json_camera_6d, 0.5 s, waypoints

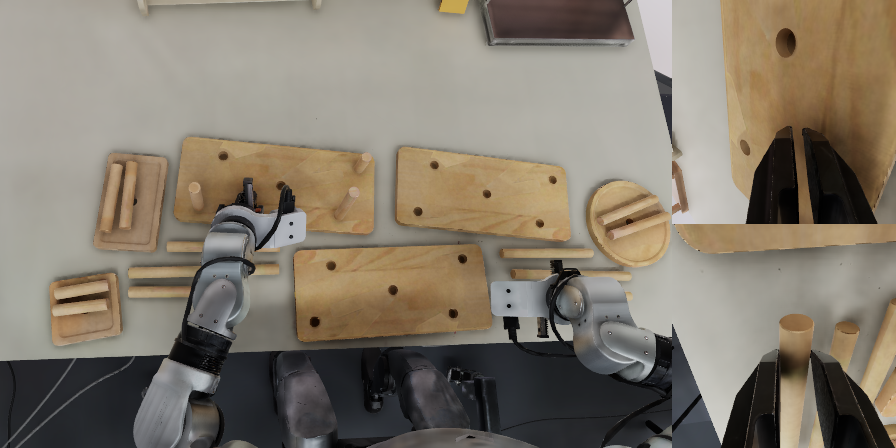R 299 114 721, -5 12 99, 0 -99 12, 15. L -130 -39 701, -3 -47 88, -5 88 47, 4. Camera 704, 16 -26 -95
{"right": {"position": [0.299, 0.114, 0.721], "rotation": [-0.999, -0.004, -0.047, -0.002, -0.992, 0.124], "gripper": 0.015}, "left": {"position": [-0.130, -0.039, 0.701], "rotation": [0.998, 0.031, 0.050, -0.051, 0.882, 0.468], "gripper": 0.004}}

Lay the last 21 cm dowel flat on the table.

{"right": {"position": [0.297, 0.115, 0.741], "rotation": [-0.999, 0.006, -0.036, -0.011, -0.993, 0.116], "gripper": 0.000}, "left": {"position": [-0.131, -0.037, 0.703], "rotation": [0.998, 0.027, 0.053, -0.048, 0.886, 0.461], "gripper": 0.005}}
